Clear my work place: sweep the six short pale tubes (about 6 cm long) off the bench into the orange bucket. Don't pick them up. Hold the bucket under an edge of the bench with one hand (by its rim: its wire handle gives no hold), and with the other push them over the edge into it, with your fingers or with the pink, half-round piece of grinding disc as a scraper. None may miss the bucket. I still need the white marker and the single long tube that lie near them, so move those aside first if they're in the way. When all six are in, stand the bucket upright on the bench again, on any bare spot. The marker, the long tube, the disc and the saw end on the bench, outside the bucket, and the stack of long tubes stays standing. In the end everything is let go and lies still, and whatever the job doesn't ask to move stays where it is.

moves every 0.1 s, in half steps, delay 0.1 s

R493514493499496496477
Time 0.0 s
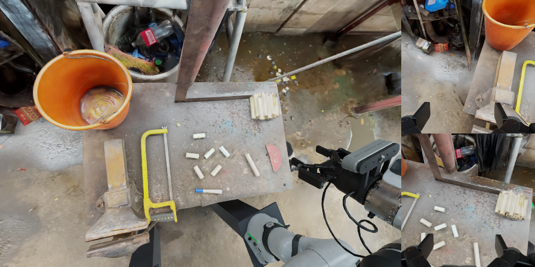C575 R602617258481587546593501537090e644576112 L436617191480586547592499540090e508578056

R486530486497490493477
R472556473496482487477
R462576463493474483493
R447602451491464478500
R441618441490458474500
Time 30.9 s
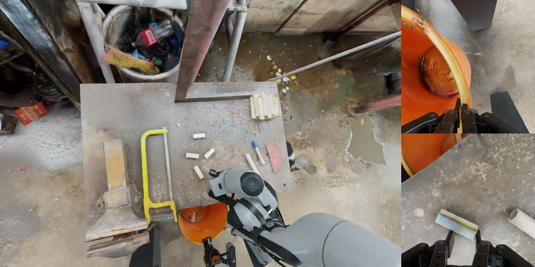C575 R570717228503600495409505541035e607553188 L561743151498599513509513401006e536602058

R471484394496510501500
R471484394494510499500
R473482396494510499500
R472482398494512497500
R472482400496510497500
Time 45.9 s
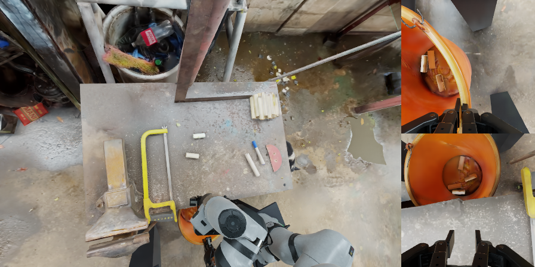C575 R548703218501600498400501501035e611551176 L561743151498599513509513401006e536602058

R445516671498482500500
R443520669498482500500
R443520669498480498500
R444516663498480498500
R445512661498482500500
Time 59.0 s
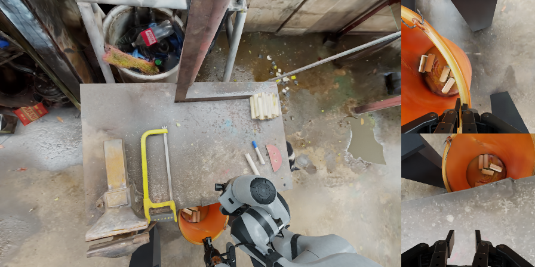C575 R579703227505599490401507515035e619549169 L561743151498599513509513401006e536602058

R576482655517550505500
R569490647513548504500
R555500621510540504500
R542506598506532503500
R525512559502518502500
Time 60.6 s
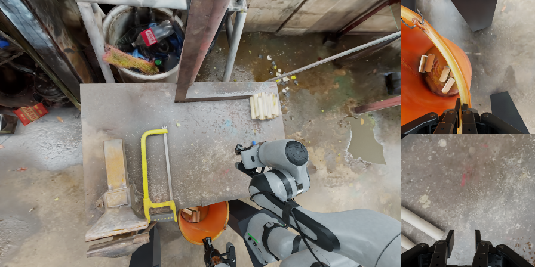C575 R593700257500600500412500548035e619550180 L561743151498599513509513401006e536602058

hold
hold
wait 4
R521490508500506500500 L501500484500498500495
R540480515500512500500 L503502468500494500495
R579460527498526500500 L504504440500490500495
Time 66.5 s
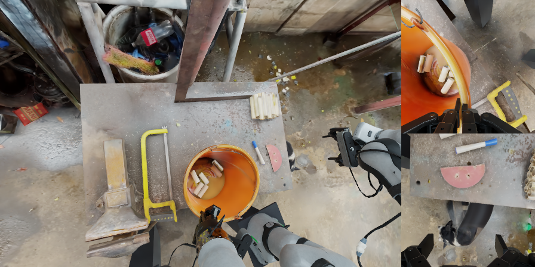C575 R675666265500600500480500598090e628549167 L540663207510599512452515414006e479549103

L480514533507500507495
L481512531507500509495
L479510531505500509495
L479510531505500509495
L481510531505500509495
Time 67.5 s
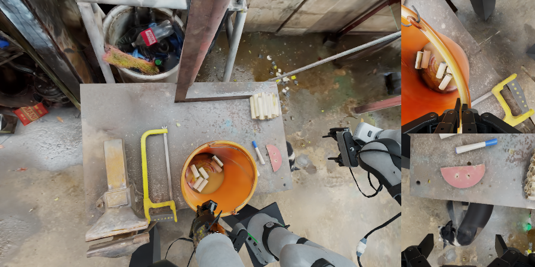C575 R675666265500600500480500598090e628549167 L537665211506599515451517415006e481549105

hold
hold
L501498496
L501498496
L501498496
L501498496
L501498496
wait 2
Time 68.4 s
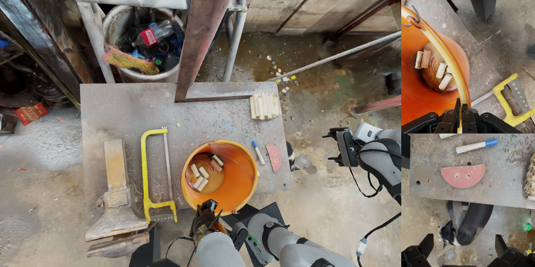C575 R675666265500600500480500598090e628549167 L537665211506599515451516414006e482549106

hold
hold
L498498498500500500540
L498498498500500500540
L498498498500500500540
L498498498500500500540
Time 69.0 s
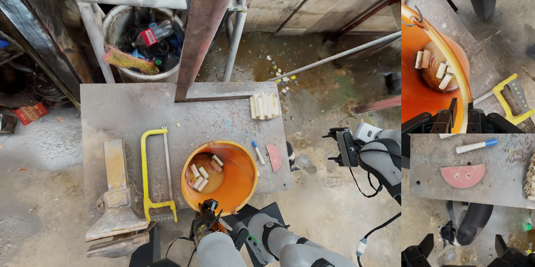C575 R675666265500600500480500598090e628549167 L537665211506599515451516414033e482549106

L497498495500500500540
L497498495500502500527
L495482493500502500514
L495466491
L494438489
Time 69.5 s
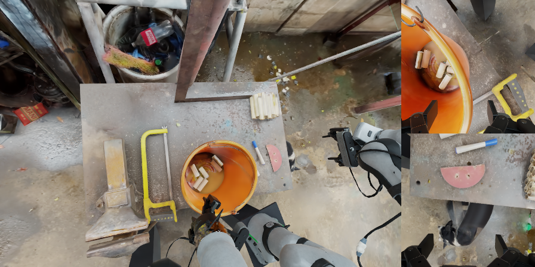C575 R675666265500600500480500598090e628549167 L537664211506599514451515414073e481549104

L492418485
L491404480
L489398478
L491412478
L493428481
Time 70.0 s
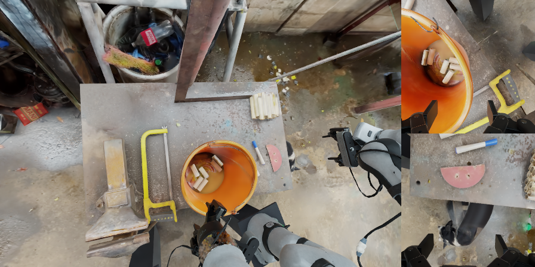C575 R675666265500600500480500598090e628549167 L536647209505599515451515414073e478550098

L496458485
L500480490
L501496494
L501502494
L501502494
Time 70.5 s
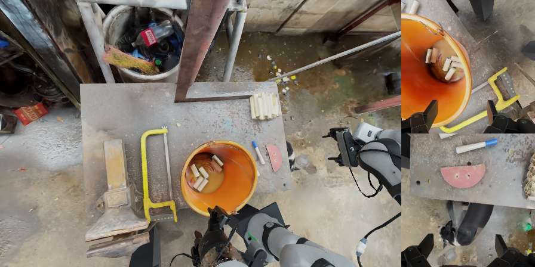C575 R675666265500600500480500598090e628549167 L535642208505599516452516414073e476551094

L501502494
L501502496
L503502494
L503502494
L505502495
L505502495
L503502494
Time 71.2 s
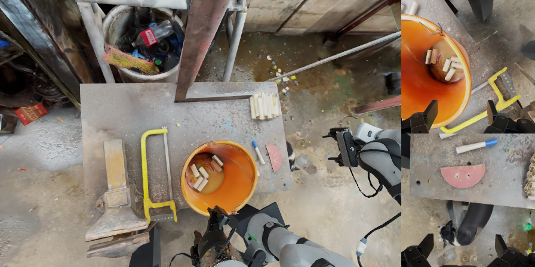C575 R675666265500600500480500598090e628549167 L535642208506599515450516415073e476551094

hold
hold
hold
hold
hold
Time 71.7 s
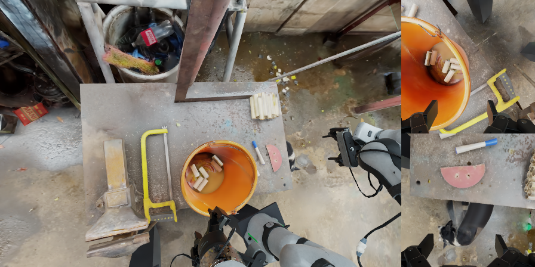C575 R675666265500600500480500598090e628549167 L536642207506599515450516415073e476552093

hold
hold
hold
hold
hold
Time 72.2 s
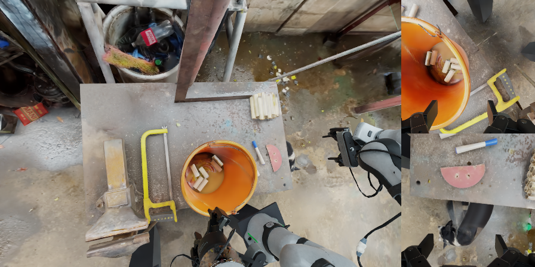C575 R675666265500600500480500598090e628549167 L535642207506599515450516415073e476552093

hold
hold
hold
hold
hold
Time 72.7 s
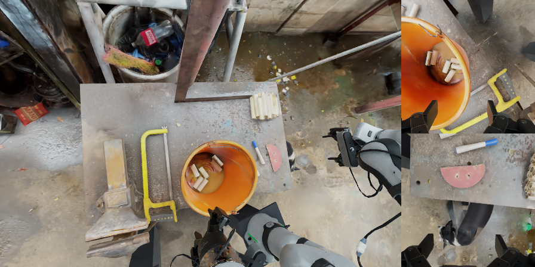C575 R675666265500600500480500598090e628549167 L536642207506599515450516415073e476552093

hold
hold
hold
hold
hold
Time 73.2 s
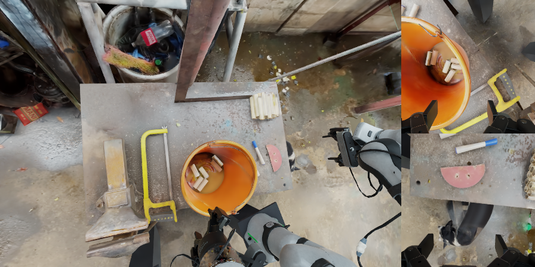C575 R675666265500600500480500598090e628549167 L536642207506599515450516415073e476552093

done
